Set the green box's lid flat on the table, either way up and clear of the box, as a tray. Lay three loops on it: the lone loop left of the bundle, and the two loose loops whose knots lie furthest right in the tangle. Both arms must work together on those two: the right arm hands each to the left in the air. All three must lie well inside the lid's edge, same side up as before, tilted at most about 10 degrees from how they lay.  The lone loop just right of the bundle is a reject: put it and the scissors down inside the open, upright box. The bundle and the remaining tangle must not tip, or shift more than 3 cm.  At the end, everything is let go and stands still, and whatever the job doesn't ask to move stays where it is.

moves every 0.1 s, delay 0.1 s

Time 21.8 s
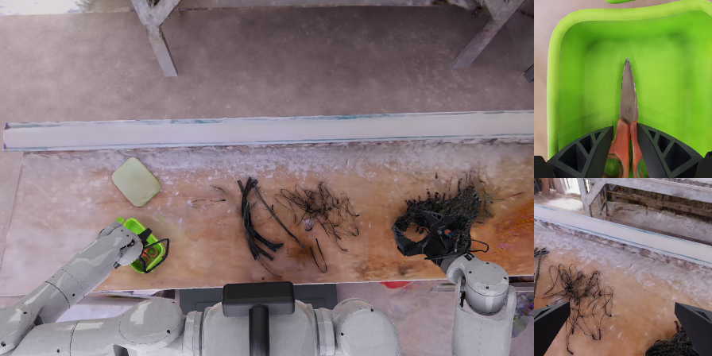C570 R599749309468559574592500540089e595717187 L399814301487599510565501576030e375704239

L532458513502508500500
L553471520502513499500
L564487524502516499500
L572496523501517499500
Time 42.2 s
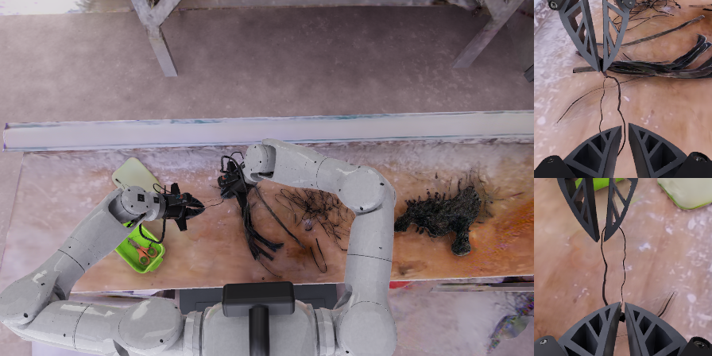C570 R469795341444581484471499596005e560701313 L454795331563576517526500404016e378714255

L501503500
L500501500500500500484
L500501500500500500484
L500501500500500500495
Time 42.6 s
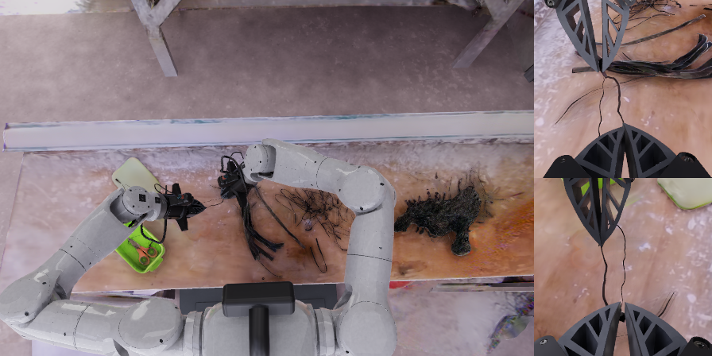C570 R469795342444581484471499596005e560701313 L455795331563576517526500404004e378715255

hold
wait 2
R500499500500500500514
R500499500500500500514
R500499500500500500511
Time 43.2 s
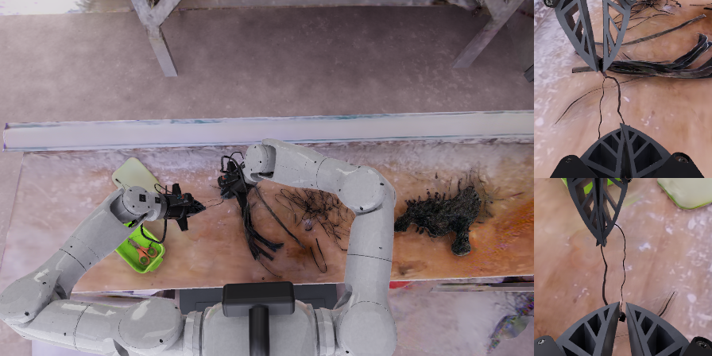C570 R469795341444581484471499596011e561701313 L455796331563576517526500403001e378715255

hold
R515493502 L489500499500498500500
R530487505500502500500 L478500497500496500500
R552491502500512500500 L464503503500481501500
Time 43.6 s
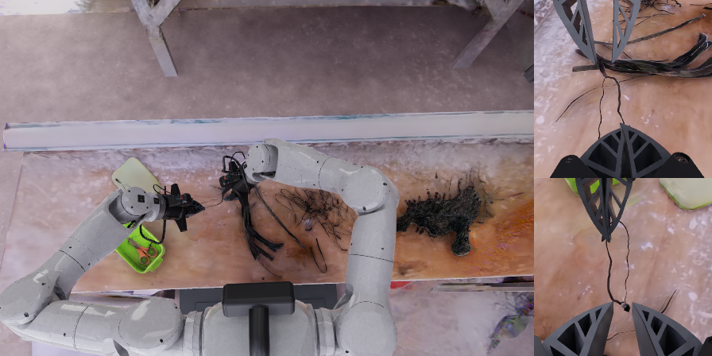C570 R473793342444581484471499596017e565700312 L452796331563576518527500404001e377714253

R564498492500520500500 L458504511500468501500
R570506481498524500500 L459506511499462501500
R567508477498526500500 L462507514499459501500
R567510475499528500500 L465507513499458500500
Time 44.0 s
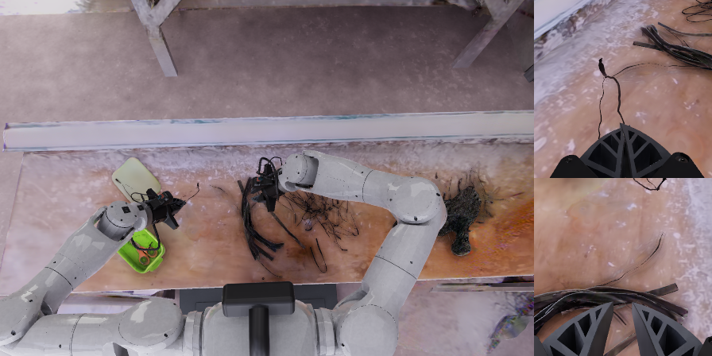C570 R497793339442581501499499600017e589697301 L436797337547576546568502427001e376708245

R566509474499528501500 L466507514500458500500
R566509474498528501500 L467506514500459500500
R566510475499528501500 L470506515500459499500
R566510476499528500500 L471506516500459499500
